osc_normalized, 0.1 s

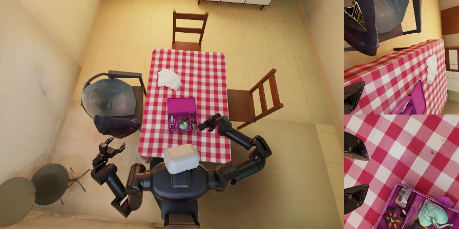R 384 -277 127, 0 0 -100, 89 46 1, 46. L 273 442 204, 75 -32 -57, -38 -92 1, 92. Camera 74 45 1368, 33 -1 -94, -1 -100 1

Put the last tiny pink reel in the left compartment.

[-0.018, -0.057, 0.006, -0.004, 0.002, 0.010, 0.03, 0.000, 0.000, 0.000, 0.000, 0.000, 0.000, -1.00]
